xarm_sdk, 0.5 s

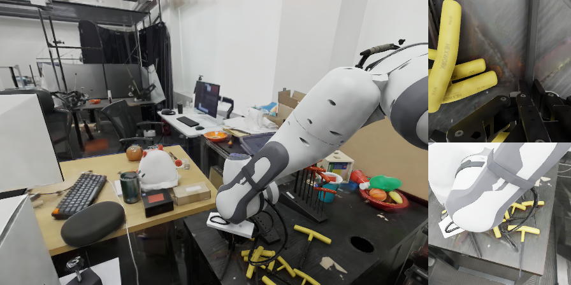R 629 187 13, -1 3 -100, 88 48 0, 11. Camera 251 595 618, 71 -60 -36, -64 -77 1
arm.set_servo_cartesian([629.4, 187.0, 13.2, 179.9, -1.7, 118.5])
arm.set_gripper_position(102)

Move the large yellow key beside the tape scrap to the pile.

arm.set_servo_cartesian([633.4, 187.0, 13.1, 180.0, -1.4, 118.3])
arm.set_gripper_position(5)
